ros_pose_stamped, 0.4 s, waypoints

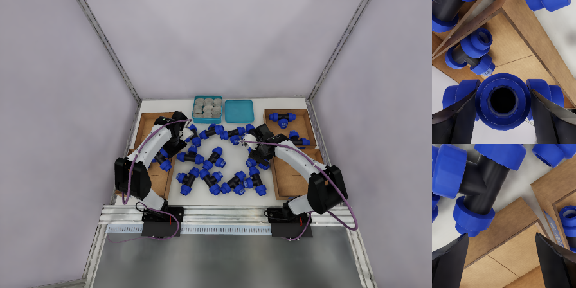R 276 -214 95, 34 3 -94, 84 -47 29, 75. L 272 289 149, 14 28 -95, -66 -68 -30, 55. Camera -159 -4 981, 49 5 -87, 1 -100 -5
right_pose: {position: {x: 0.2764, y: -0.2141, z: 0.0946}, orientation: {x: 0.842, y: 0.510, z: 0.155, w: 0.077}}
right_gripper: {position: 0.0754}
left_pose: {position: {x: 0.2722, y: 0.2887, z: 0.1489}, orientation: {x: -0.917, y: 0.365, z: -0.015, w: 0.160}}
left_gripper: {position: 0.0549}

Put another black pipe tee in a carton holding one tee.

right_pose: {position: {x: 0.1915, y: -0.1719, z: 0.1089}, orientation: {x: 0.707, y: 0.670, z: 0.180, w: 0.134}}
right_gripper: {position: 0.0758}
left_pose: {position: {x: 0.2241, y: 0.3819, z: 0.1349}, orientation: {x: -0.794, y: 0.565, z: 0.077, w: 0.209}}
left_gripper: {position: 0.0142}
